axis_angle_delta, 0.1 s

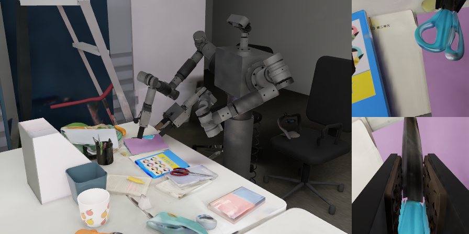R 502 -54 97, 26 -7 -96, -29 -96 -1, 12. L 409 -8 130, 76 -3 -65, -5 -100 0, 77. Camera 934 1675 846, -32 -88 -34, -94 34 0

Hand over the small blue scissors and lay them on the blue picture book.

right position: -0.9 2.0 0.7; rotation: -0.16 -0.33 -0.93 4.3; gripper: 0.0
left position: 0.0 0.0 0.0; gripper: 7.8
